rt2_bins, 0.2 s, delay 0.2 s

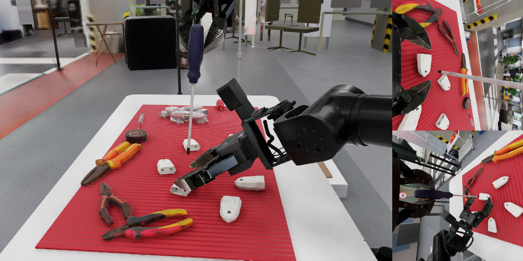R 523 99 297, 21 73 -65, -97 23 -6, 26. L 555 121 33, 81 -25 -54, -30 -95 -1, 81. Camera 483 787 395, 6 -93 -36, -100 -6 0

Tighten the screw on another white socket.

0 128 129 128 127 126 142 255 129 128 126 128 128 128 122
